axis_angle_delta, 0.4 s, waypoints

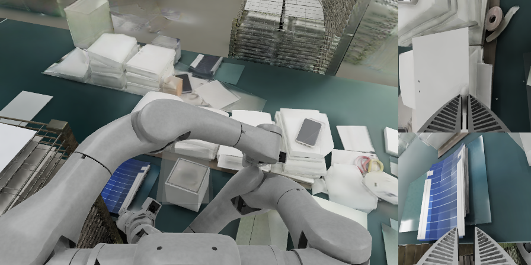R 350 225 44, 60 38 -70, -26 -74 -62, 25. L 534 -226 148, 56 -11 -82, -80 16 -57, 8. Camera -109 -4 982, 67 -3 -74, -1 -100 3

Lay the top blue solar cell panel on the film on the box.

right position: 0.2 0.4 -0.2; rotation: 0.68 -0.72 0.14 1.3; gripper: 2.6
left position: 0.0 0.0 0.0; gripper: 0.4
